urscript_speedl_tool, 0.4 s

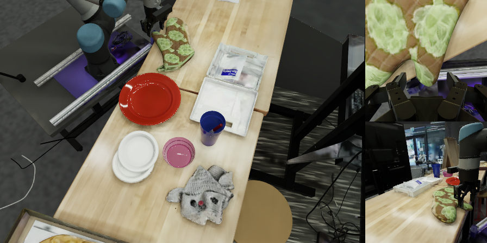R -130 860 932, 0 100 0, -73 0 -69, 67. Camera 900, 0 89 46, 100 0 0

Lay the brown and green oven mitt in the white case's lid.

speedl(in_tool([0.001, 0.000, 0.004, 0.00, 0.00, 0.00]), a=5)
rq_move(67)
